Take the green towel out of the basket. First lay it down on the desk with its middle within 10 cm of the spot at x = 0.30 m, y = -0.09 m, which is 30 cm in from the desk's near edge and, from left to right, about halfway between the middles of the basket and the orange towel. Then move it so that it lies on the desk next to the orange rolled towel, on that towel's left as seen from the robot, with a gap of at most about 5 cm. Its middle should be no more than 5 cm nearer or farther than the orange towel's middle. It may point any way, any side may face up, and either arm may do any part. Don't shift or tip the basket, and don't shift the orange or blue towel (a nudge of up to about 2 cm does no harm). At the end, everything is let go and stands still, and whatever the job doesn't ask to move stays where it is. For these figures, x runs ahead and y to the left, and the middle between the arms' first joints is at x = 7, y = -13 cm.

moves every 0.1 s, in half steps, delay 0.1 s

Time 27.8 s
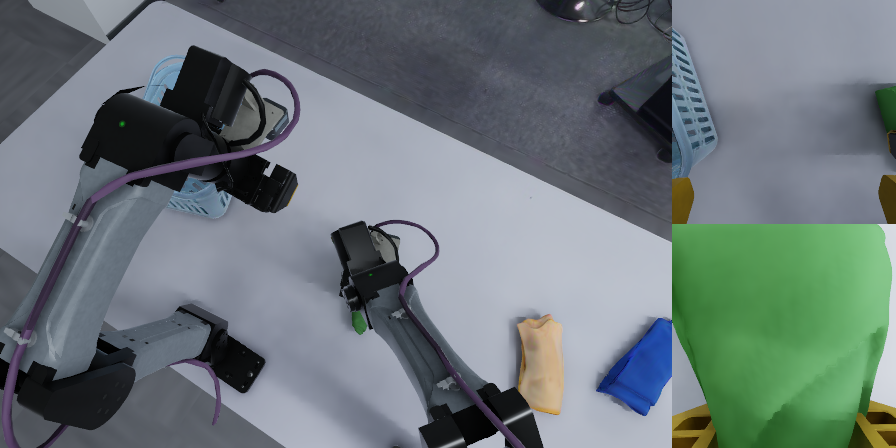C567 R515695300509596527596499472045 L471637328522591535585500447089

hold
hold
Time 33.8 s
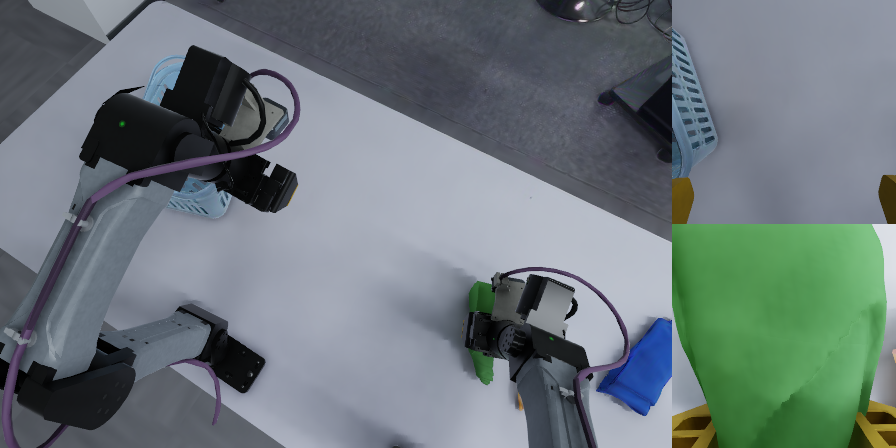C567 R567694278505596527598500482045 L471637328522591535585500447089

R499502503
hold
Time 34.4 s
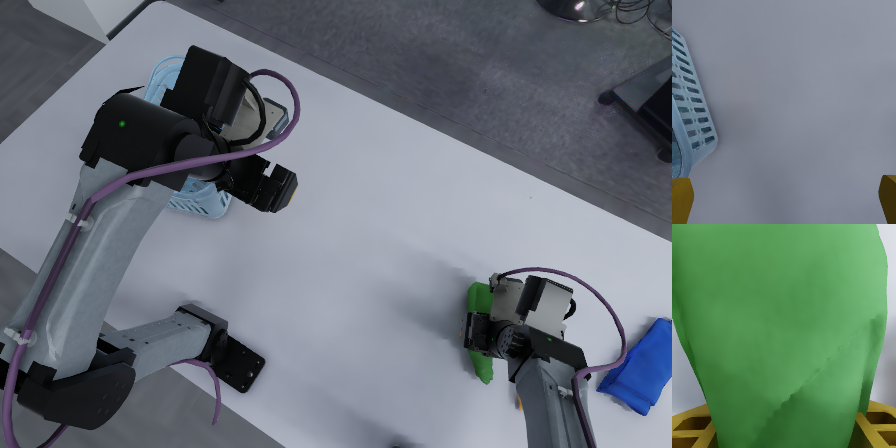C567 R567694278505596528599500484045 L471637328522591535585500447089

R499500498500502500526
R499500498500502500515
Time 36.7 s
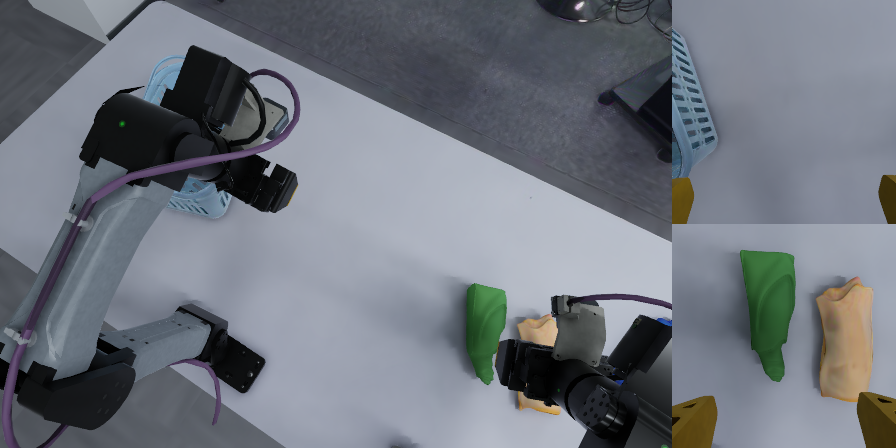C567 R568651264507591541599500483070 L471637328522591535585500447089

R498494497
R499500498
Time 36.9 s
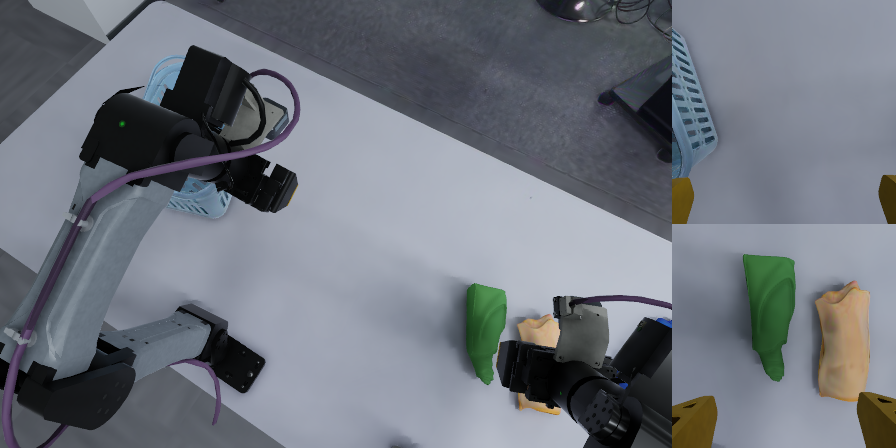C567 R568651264507591541599500483070 L471637328522591535585500447089

hold
hold
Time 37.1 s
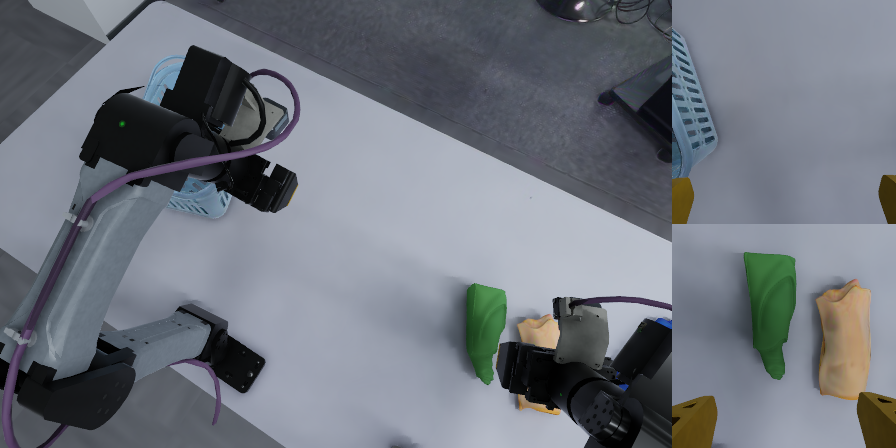C567 R568651263507591541599500483070 L471637328522591535585500447089

hold
hold
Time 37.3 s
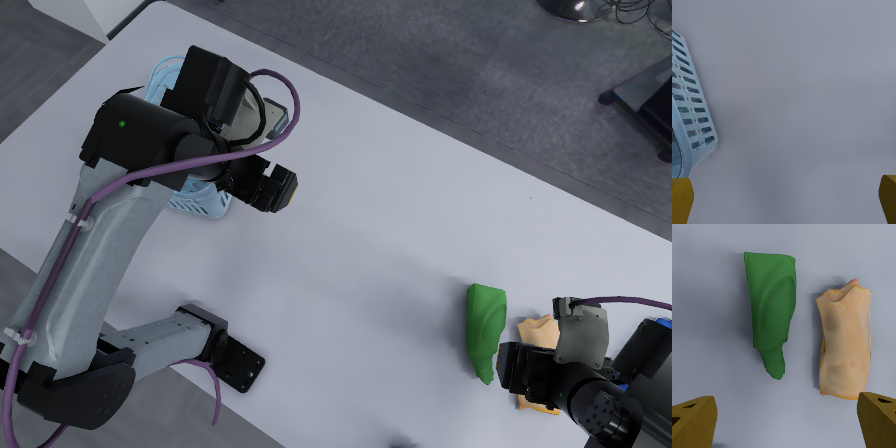C567 R568651263507591541599500483070 L471637328522591535585500447089

hold
hold
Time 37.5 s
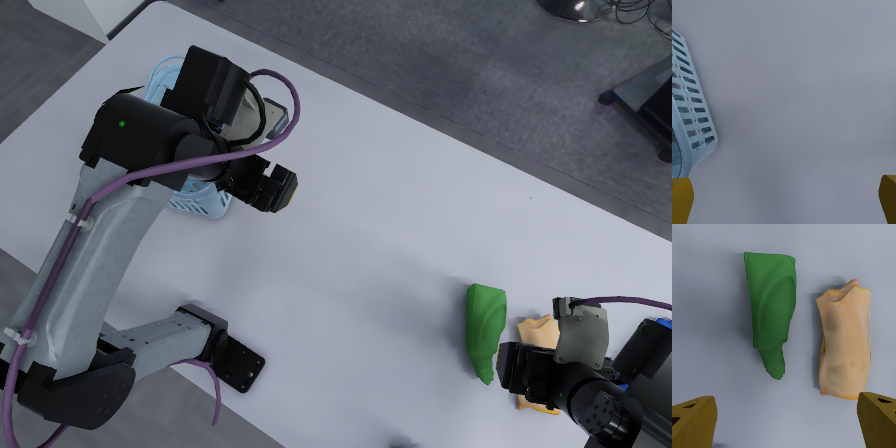C567 R568651263507591541599500483070 L471637328522591535585500447089

hold
hold
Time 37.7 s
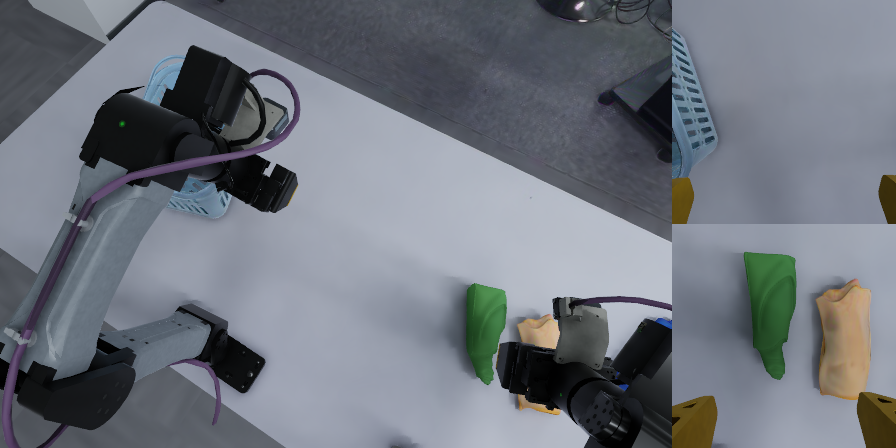C567 R568651263507591541599500483070 L471637328522591535585500447089

hold
hold
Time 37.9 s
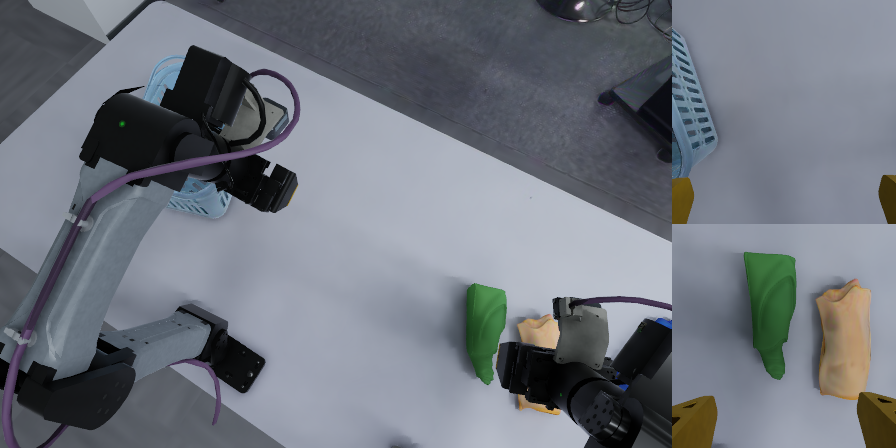C567 R568651263507591541599500483070 L471637328522591535585500447089

hold
hold
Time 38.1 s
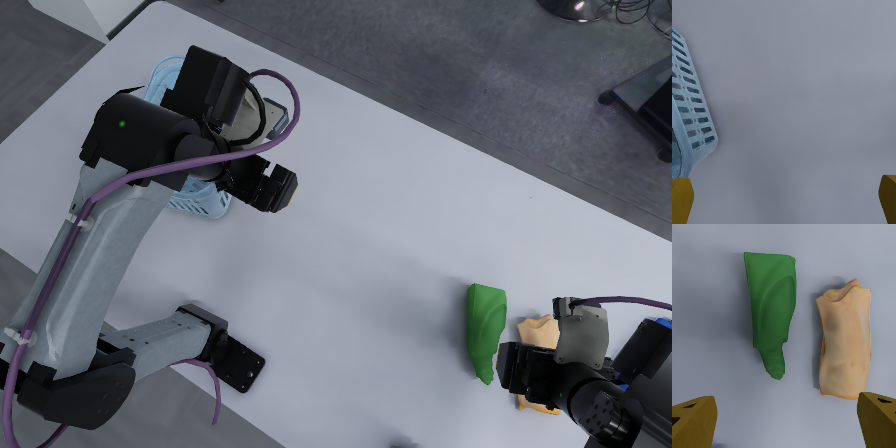C567 R568651263507591541599500483070 L471637328522591535585500447089

hold
hold
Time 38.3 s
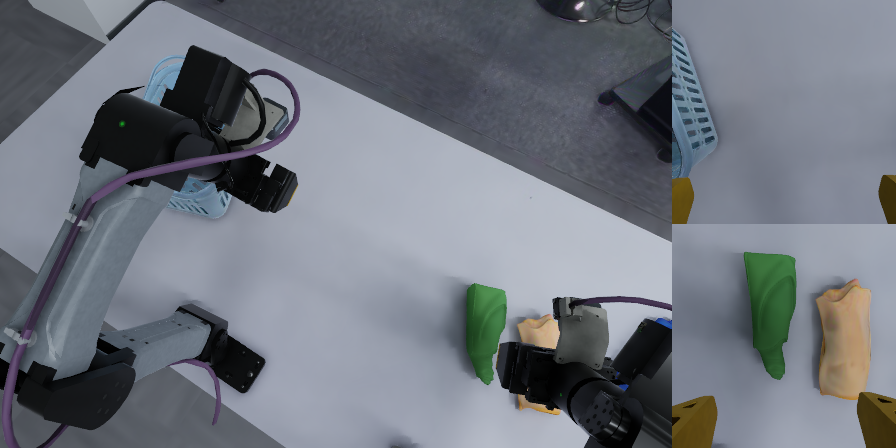C567 R568651263507591541599500483070 L471637328522591535585500447089

done
